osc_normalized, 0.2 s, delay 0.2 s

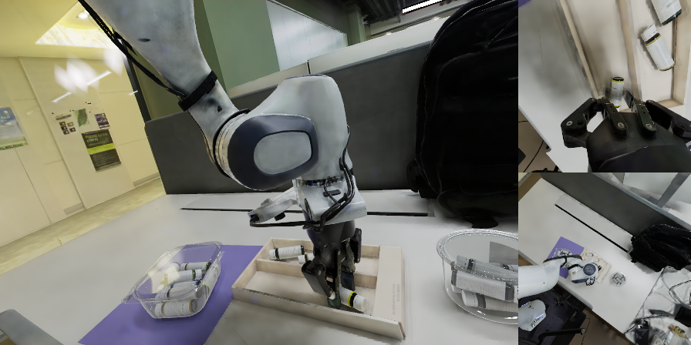R 498 -218 19, 0 1 -100, 95 -31 -1, 36. Camera 154 -334 341, 82 52 -24, 48 -85 -22

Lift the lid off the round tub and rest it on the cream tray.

[0.005, -0.007, 0.118, -0.022, 0.042, 0.063, 0.13]
